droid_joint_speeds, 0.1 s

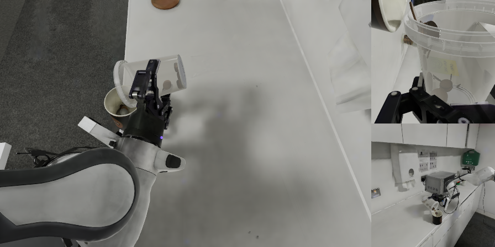R joints -13 36 21 -98 98 111 -60, 716 287 164, 27 96 4, -24 2 97, 81. Camera 745 -30 546, 3 45 -89, 100 -7 0

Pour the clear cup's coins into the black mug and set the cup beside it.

[-0.04, -0.06, 0.02, -0.11, 0.07, -0.12, -0.45, 0.54]
